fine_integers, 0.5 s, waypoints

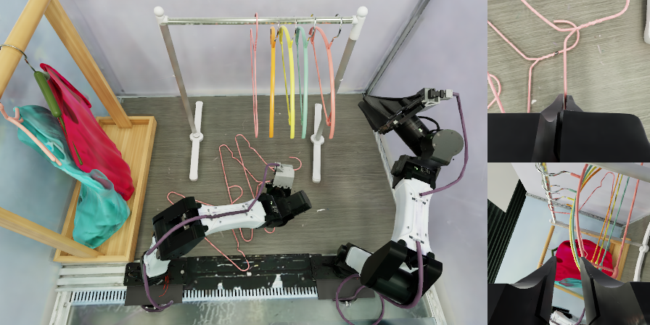R 336 -291 437, 79 57 22, 31 -7 -95, 31. L 239 -100 74, 77 -13 -62, -17 -99 0, 3. Camera -86 28 947, 46 -2 -89, -3 -100 1
33564,-29123,43668,-13325,4988,-9914,3111,23874,-10041,7372,27546,-2420,13334,288

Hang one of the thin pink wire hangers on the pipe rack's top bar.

33561,-29117,43666,-13330,5002,-9892,3154,23993,-9858,9779,27391,-2229,13561,0
